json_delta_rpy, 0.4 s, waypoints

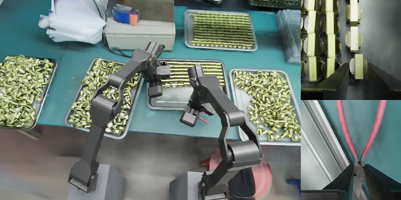R 319 -168 56, 6 -2 -100, -93 37 -6, 10. L 449 -26 22, 2 -44 -90, -99 -10 3, 20. Camera -36 -1 853, 44 2 -90, 8 -100 2

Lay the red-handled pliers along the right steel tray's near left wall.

{"right": {"position": {"x": 30.4, "y": -116.8, "z": 27.5}, "rotation": {"roll": 1.3, "pitch": -3.1, "yaw": -30.4}, "grip": 0.00}, "left": {"position": {"x": -3.7, "y": 10.7, "z": 67.5}, "rotation": {"roll": 0.1, "pitch": -0.2, "yaw": 1.0}, "grip": 0.27}}
